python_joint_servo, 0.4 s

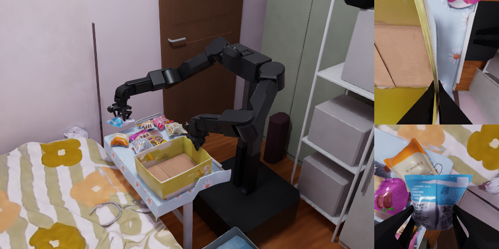R joints -49 34 27 -46 -42 26 78, 574 -400 97, 20 7 -98, 34 -94 0, 63. L joints 77 -30 -107 101 69 -11 -70, 367 92 109, 1 0 -100, -100 -4 -1, 6. Camera 1211 1250 1241, -46 -68 -56, -83 56 0
right.servo_j([-0.856, 0.592, 0.466, -0.809, -0.730, 0.461, 1.358])
right.gripper.move(0.063)
left.servo_j([1.339, -0.521, -1.869, 1.771, 1.197, -0.189, -1.213])
left.gripper.move(0.006)

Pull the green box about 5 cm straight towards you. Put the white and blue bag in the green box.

right.servo_j([-0.859, 0.593, 0.466, -0.809, -0.730, 0.461, 1.358])
right.gripper.move(0.061)
left.gripper.move(0.005)
